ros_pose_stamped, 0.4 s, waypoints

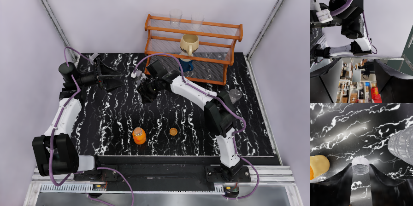R 340 88 136, 8 70 -71, 94 -29 -18, 29. L 303 167 356, 31 -95 0, 3 1 100, 56. Camera -168 9 967, 50 2 -86, 1 -100 -2
right_pose: {position: {x: 0.3402, y: 0.0880, z: 0.1358}, orientation: {x: -0.764, y: -0.521, z: -0.250, w: 0.288}}
right_gripper: {position: 0.0285}
left_pose: {position: {x: 0.3031, y: 0.1668, z: 0.3565}, orientation: {x: 0.698, y: 0.123, z: 0.103, w: 0.699}}
left_gripper: {position: 0.0565}

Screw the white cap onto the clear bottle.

right_pose: {position: {x: 0.3411, y: 0.0729, z: 0.2815}, orientation: {x: -0.593, y: -0.470, z: -0.420, w: 0.501}}
right_gripper: {position: 0.0150}
left_pose: {position: {x: 0.3086, y: 0.1161, z: 0.3171}, orientation: {x: 0.705, y: 0.066, z: 0.051, w: 0.704}}
left_gripper: {position: 0.0559}
